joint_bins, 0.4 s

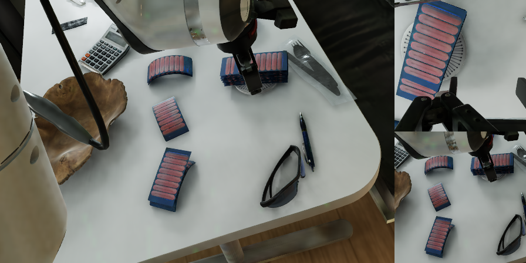R joints -15 20 9 -131 -9 157 -111, 545 -55 88, 7 -5 -100, -92 -39 -5, 70. Camera -17 -219 717, 54 31 -78, 18 -95 -25

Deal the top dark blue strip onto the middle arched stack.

129 148 122 166 135 107 149 202
